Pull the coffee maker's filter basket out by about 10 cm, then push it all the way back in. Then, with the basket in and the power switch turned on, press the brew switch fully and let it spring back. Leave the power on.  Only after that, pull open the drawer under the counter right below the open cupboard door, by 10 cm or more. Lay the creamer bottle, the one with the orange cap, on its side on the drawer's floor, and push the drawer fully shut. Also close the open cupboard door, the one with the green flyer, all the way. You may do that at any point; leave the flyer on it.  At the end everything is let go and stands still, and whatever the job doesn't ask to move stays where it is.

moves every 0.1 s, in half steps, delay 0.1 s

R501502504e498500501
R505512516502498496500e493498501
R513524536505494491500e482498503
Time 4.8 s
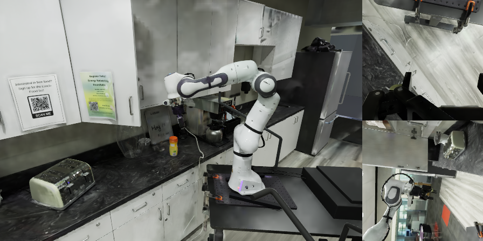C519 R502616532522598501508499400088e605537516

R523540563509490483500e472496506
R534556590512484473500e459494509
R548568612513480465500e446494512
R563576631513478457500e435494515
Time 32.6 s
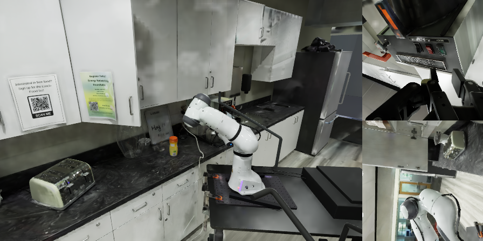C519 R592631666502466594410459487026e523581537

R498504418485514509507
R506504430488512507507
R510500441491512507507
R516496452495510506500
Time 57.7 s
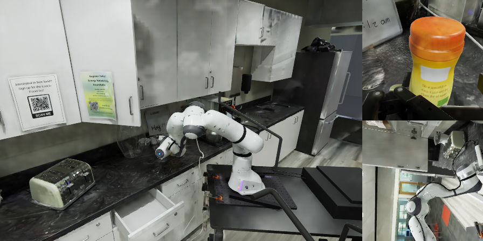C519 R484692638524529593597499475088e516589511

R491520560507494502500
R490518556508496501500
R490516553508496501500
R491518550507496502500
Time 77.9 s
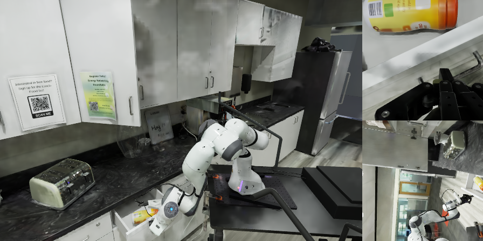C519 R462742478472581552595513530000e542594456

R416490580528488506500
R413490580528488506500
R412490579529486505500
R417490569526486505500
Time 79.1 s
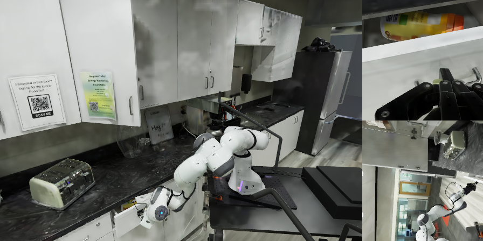C519 R437742507459559569587505548000e536613457

R431488538519488505500
R434488533516490505500
R441488528515490503500
R447488520514492505500
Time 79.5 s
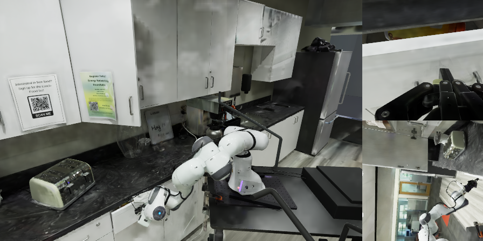C519 R432742513456554571586502552000e535618458

R451488518511494504500
R454488515508494504500
R457488513505496504500
R460488513505496504500
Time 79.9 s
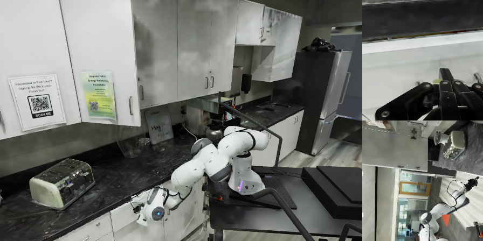C519 R429742515454552572585501553000e534620459

R460488513504496502500
R461488512504496502500e482504522
R461488512504496502500
R461490512
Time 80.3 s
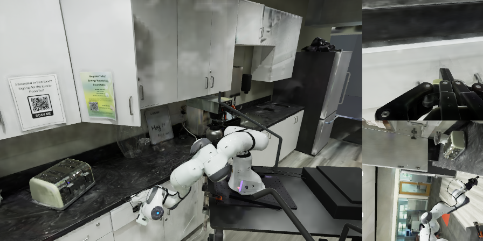C519 R428742517454552572584500554000e533621460

R466490511
R468492507
R472492504
R476492501
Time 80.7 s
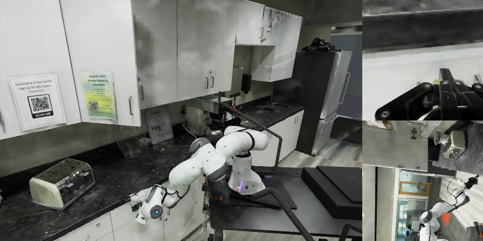C519 R426741518454552572584501554000e532621461

R477492500
R477492500
R478494502
R482496503
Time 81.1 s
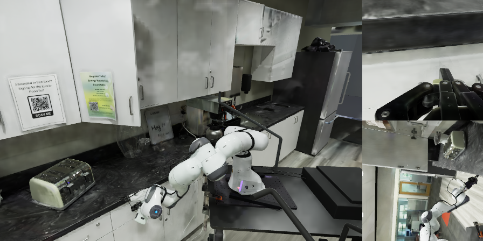C519 R425741518453551572584501554000e531621462

R488498504
R492498506
R493498508
R493498508
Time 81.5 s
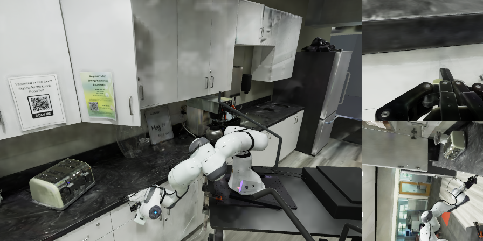C519 R424741517453551572584501554000e531621462

R495498509
R495498509
R495498509
R495498509
R495498509
R495498509
R506486495
R520474480
R538454461
R555434440
R567398436501506502500
R573372441503510500500
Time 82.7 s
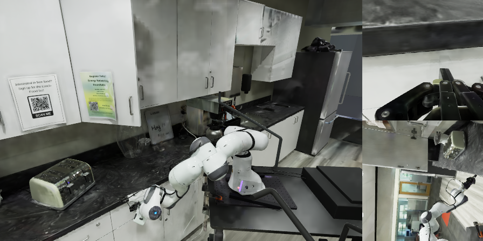C519 R424735512451549573583501555000e533616460

R565346463503516500500
R557334482503518498500
R549330498502520496500
R548334503499522493500
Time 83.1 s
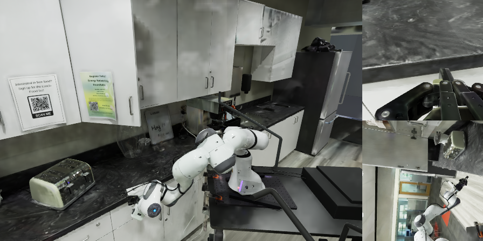C519 R424711508454542578587502550000e539603457

R550340502499522493500
R550346496499520493500
R551350491499520493500
R551354488499520493500e550388525
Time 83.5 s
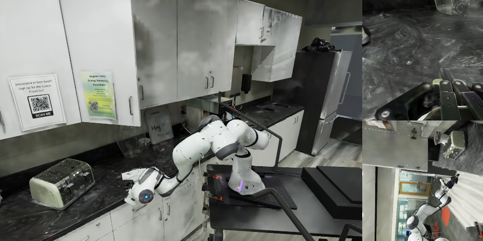C519 R422685511461537584591502542000e542588459

R549356488497520492500e548396529
R543358487497518492500
R537356486498516494500
R533360484498516494500
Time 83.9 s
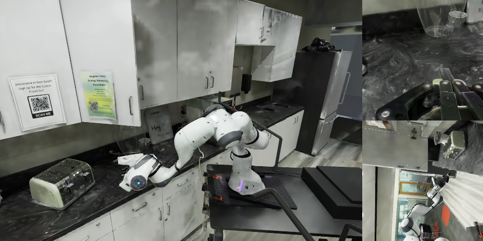C519 R423659513469533589595501532000e546577463

R531364481498516494500
R528366478498516494500
R524368476496516495500
R522368476496516495500
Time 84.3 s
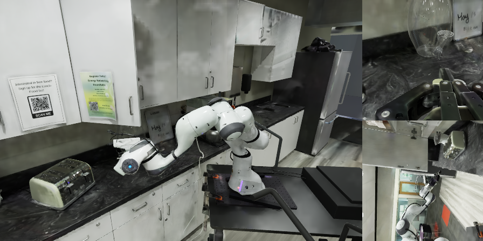C519 R423634515477529593597502523000e548570467

R519370475496514495500
R516370475498514494500
R515380483498512494500
R513388490496512495500
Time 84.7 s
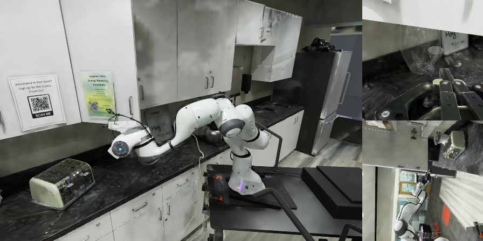C519 R423609516485525596599503515000e549567469

R515416516496508495500
R518440539494504495500
R522476558492498493500
R527500568492494493500
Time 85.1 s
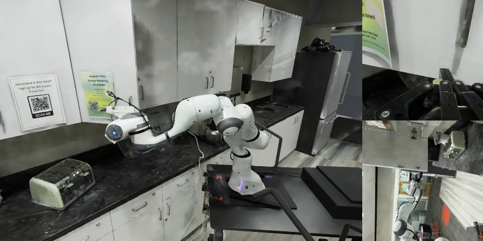C519 R424593523491522597600504508000e548565472

R529520571491490492500
R500500500500500500500
R500500500500500500500
R497506482
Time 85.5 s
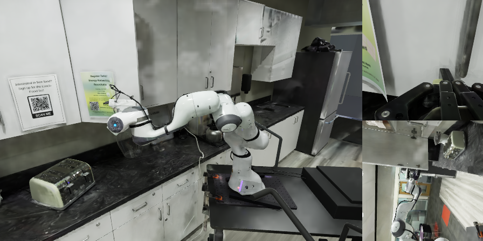C519 R424587532494519598600505506000e548564474

R500512477
R500520474
R502524473
R502524473
